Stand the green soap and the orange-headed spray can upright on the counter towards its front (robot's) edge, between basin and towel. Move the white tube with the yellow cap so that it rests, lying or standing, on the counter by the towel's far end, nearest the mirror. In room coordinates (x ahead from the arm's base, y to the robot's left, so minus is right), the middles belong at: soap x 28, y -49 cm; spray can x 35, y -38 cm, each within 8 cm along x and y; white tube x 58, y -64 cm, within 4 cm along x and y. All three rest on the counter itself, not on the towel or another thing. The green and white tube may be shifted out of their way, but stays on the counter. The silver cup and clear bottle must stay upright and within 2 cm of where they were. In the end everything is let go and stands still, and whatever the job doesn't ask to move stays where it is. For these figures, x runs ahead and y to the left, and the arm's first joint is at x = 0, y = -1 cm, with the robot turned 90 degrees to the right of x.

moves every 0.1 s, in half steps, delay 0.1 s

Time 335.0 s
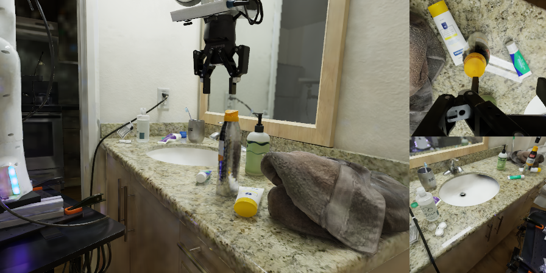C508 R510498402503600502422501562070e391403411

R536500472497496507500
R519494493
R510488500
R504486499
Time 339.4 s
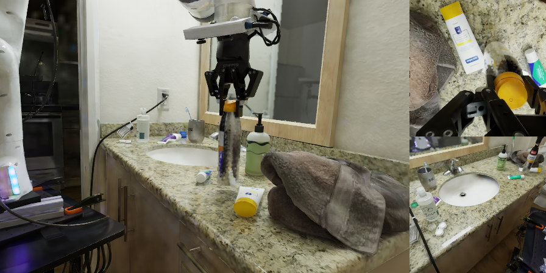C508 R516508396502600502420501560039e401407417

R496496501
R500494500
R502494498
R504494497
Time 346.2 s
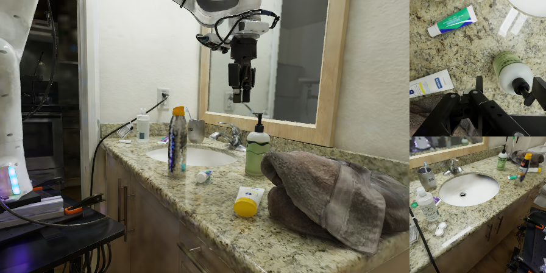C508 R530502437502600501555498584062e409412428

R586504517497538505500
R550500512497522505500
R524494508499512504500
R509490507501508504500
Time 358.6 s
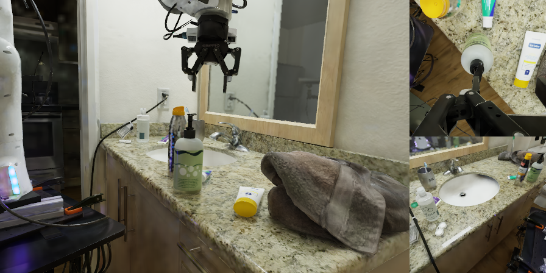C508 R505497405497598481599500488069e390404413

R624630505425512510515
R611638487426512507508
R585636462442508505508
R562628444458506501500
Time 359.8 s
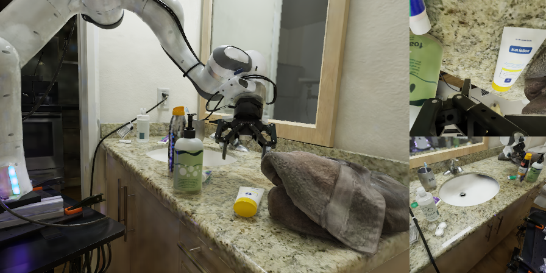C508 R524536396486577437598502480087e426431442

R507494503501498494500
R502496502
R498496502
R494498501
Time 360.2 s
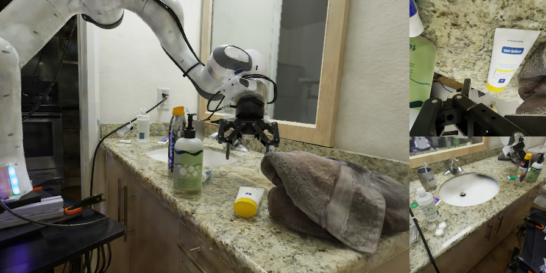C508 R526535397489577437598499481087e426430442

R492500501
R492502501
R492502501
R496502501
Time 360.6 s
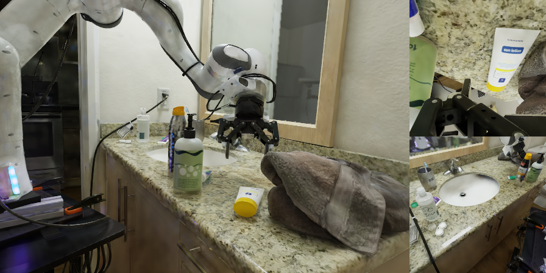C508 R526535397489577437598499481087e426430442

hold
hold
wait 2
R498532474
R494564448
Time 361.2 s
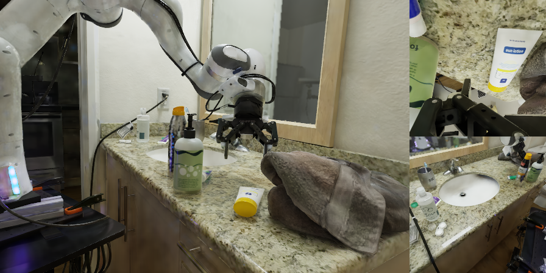C508 R525535397489577438598499482087e426430441

R492580436
R494584432
R499572443
R503558457
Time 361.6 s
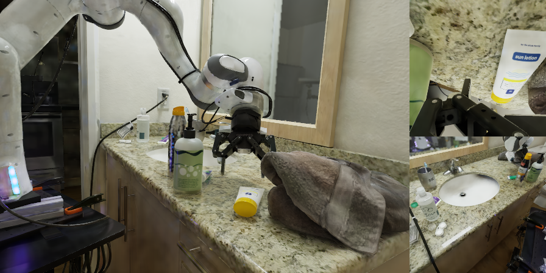C508 R523545389489578438598499481087e428431440

R508544470
R509534478
R510524484
R510518488
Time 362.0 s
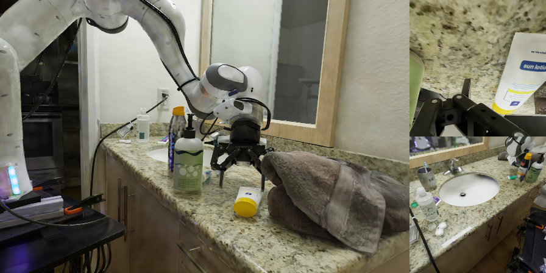C508 R522550385489578438598499482087e430434440

R509514491
R509512493
R509512493
R509512493
R509512493498500500460
R510510496500500500460
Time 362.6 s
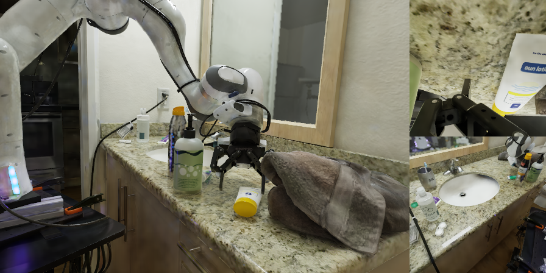C508 R522551384489578438598499482086e430434440

R510506498500500500460
R509502503500500500460
R507500503500500500460
R501500506500500500460
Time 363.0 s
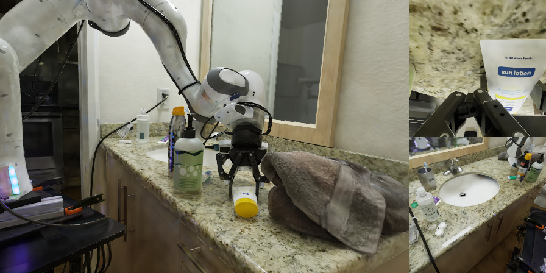C508 R523552383490577437598499482052e431436440

R499500504500500500460
R496500503500500500460
R496500503
R496500503
R496500503
R496500501
R497482517
R497464533
R501430561
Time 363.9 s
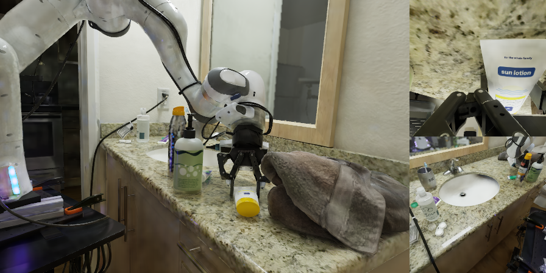C508 R524552384490577437598498482052e431436440

R501400585
R499408569
R492432542
R488462512
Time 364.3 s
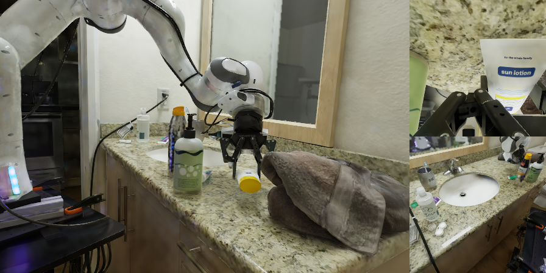C508 R526543395491577437599497483052e428433442

R487480492
R486488488
R486488490
R489488494
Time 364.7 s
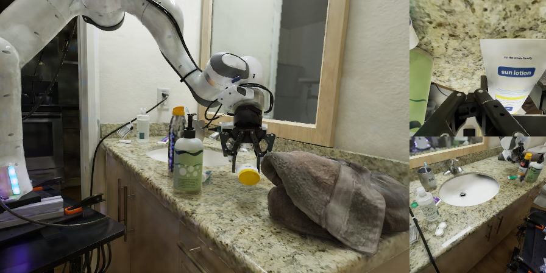C508 R526541396491577437598498483052e427432442

R493488495
R494490499
R496492501
R496496501
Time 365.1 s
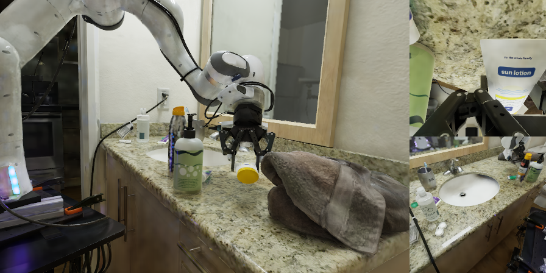C508 R525540395490577437598498482052e427431442

R496498501
hold
hold
hold
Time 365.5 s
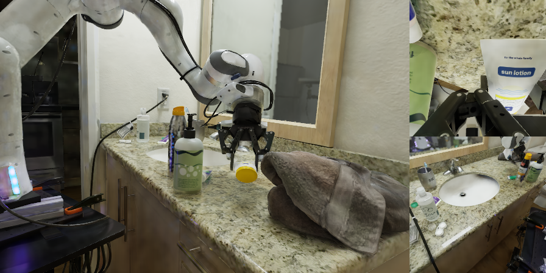C508 R524539395490577437598498481052e426430442

hold
hold
hold
R518480538502498500490
R534458574502494500490
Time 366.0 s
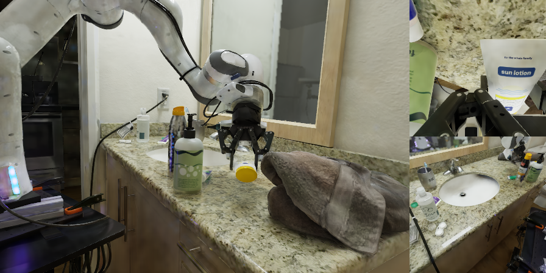C508 R524539395490577437598499482052e426430442

R547454594502472502490
R554460601503450504490
R553476591503436506490
R555488582505428503490
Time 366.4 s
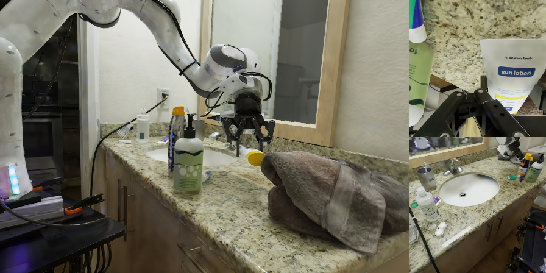C508 R530532407499577436600500498052e423429444

R554498575509424503490
R552502573509422505490
R552500573509422505490
R552500575509422505490
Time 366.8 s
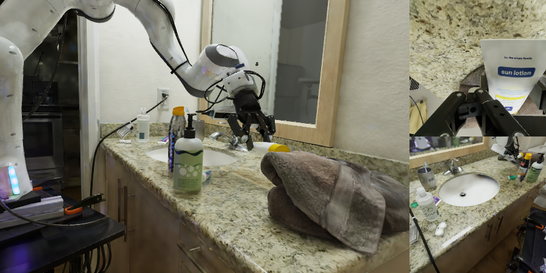C508 R540530418522578441593502537052e420426444

R556500574509422505490
R560502572509422505490
R565506565509422505490
R568508560509422505490
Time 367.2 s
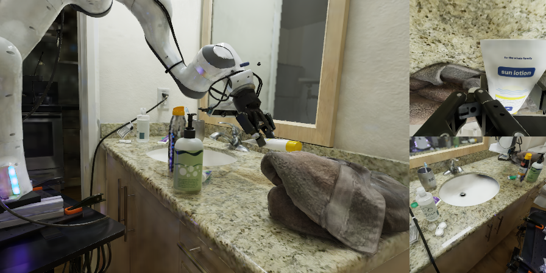C508 R548530430541580456571503571052e419424441

R573510555507422505490
R579512553507422503490
R586514547509424503490
R596518542509424503490
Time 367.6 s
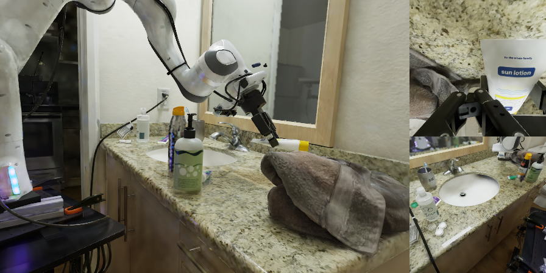C508 R557531438552582477536504593052e424425433

R606530530510424500490
R613540521510424500490
R612568503512440498490
R611588487512458498490
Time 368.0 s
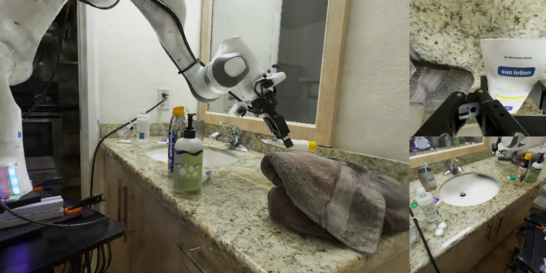C508 R565532443553585497500504600052e431428422

R594598481512478496490
R576598482512492496490
R559582489514500496490
R549562492512502496490
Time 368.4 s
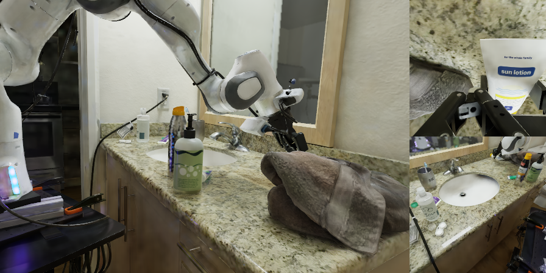C508 R575544439552585508480503598052e441441411

R541544492512504496490
R537532490512506496490
R531522491512506496490
R527518492512506496490
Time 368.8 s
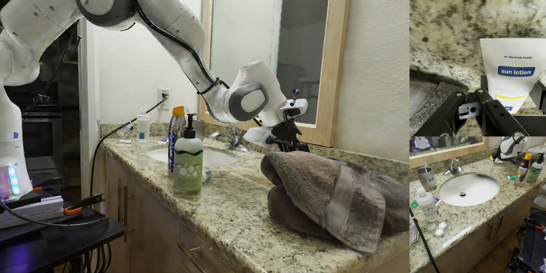C508 R578550439552585509478503598052e444447411

R523516490510506496490
R523516490510506496490
R521516491510506496490
R521516491510506496490
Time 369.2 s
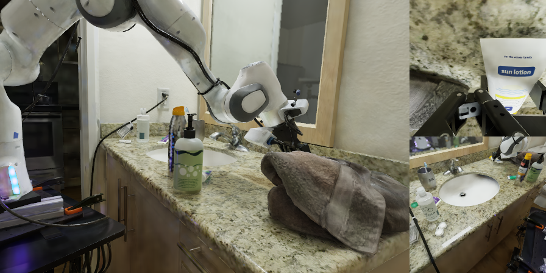C508 R578550439552585509479502598052e444448410

R519516493510506496490
R514512496506504499490
R508508499
R502504502
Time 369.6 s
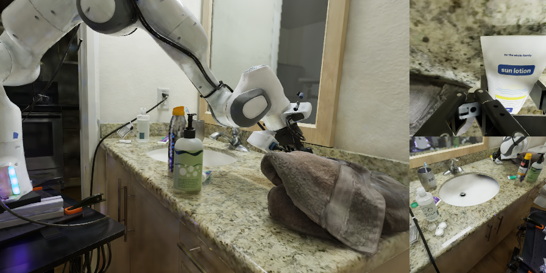C508 R581552438554584511481499598052e445451409

R498502502
R494502503
R494502501
R494502501
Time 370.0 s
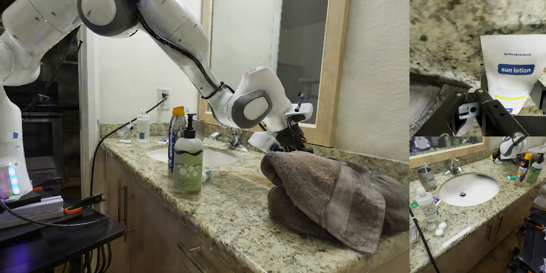C508 R582552438554583512481498598052e446452409

R494502501
R494502501
R494502501
R494502501
R494502501
R494502501498500502514
R496500499500500500514
R498498498500500500514
R497496496500500500508
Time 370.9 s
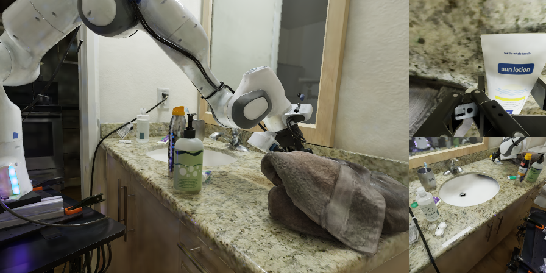C508 R581552438553584512481498598062e446452410

R499496496
R499496496
R499496496
R499496496
R499496496
R499496496
R498496498
R485476496
R471456494
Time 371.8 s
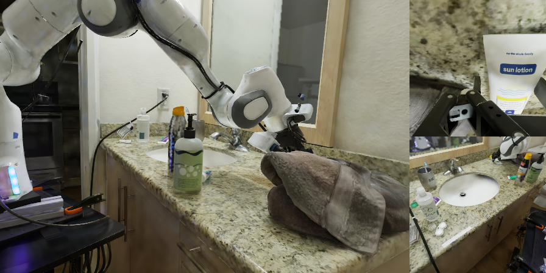C508 R581552438553584511481499598066e446452409

R450422492
R429394489
R421372488
R417362487
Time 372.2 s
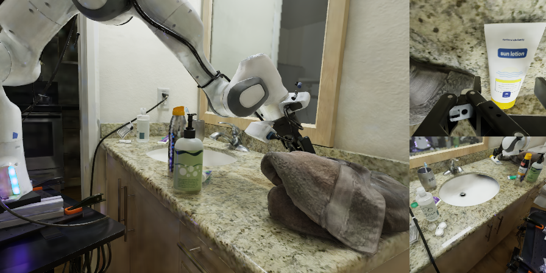C508 R577542436554584512481498598066e441442408

R419358488
R425360489
R432362490
R438362491
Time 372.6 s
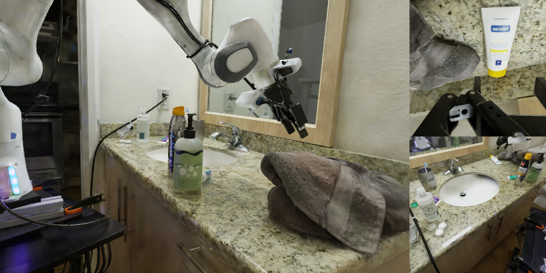C508 R569520435554583512481498598066e429427406

R452406493
R467448495
R481486497
R491504497
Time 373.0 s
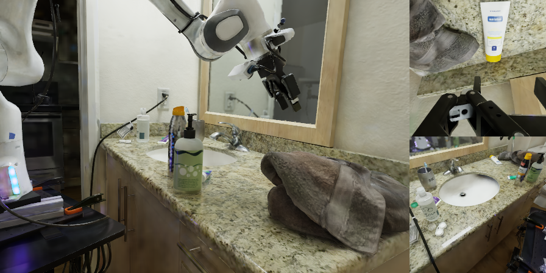C508 R563505434553584511481499598066e420418407

R500506498
R504500499
R508494501
R509494503
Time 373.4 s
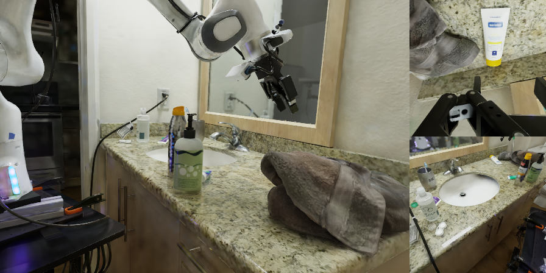C508 R561506434552585511481499598066e419417406

R509496503
R509496503
R508496501
R508496501
R508496501
R506498501
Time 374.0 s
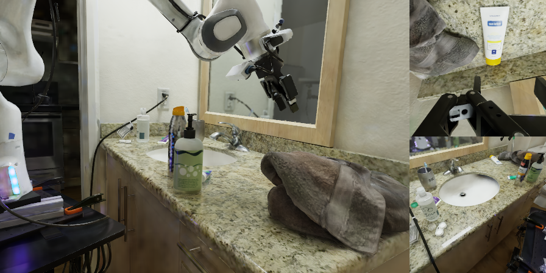C508 R562506434553584511481499598066e419417406

R504502501
R504502501
R504504501
R504504501
hold
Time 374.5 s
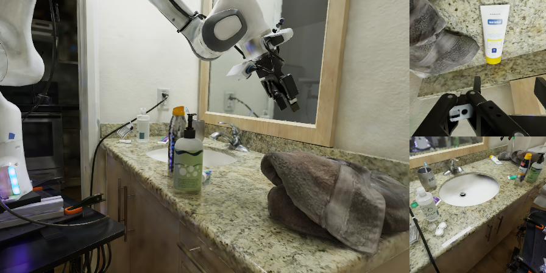C508 R562505434553584511481498598066e419417406

hold
hold
hold
hold
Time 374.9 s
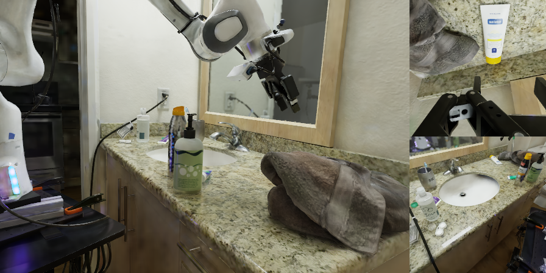C508 R563506434553584512481498598066e420418406

hold
hold
hold
hold
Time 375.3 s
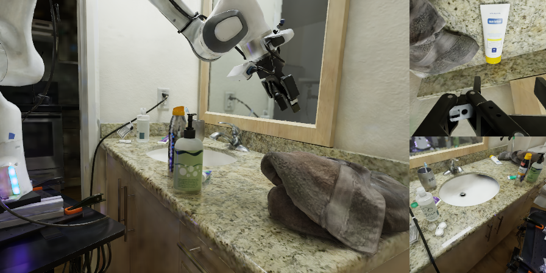C508 R563506434553584512481498598066e420418406

hold
hold
hold
hold
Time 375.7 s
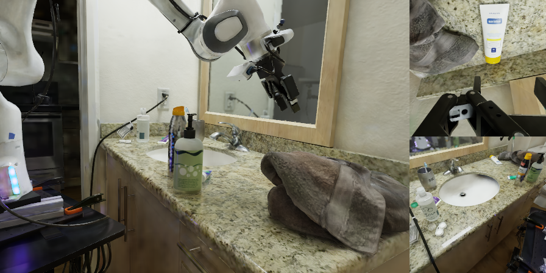C508 R563506434553584512481498598066e420418406

hold
hold
hold
hold
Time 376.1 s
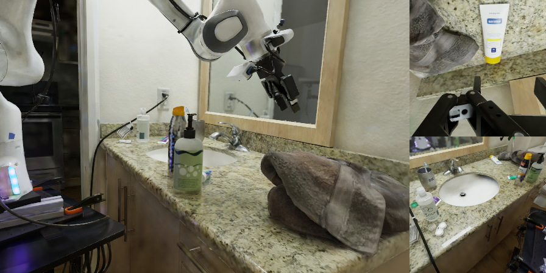C508 R563506434553584512481498598066e420418406

done
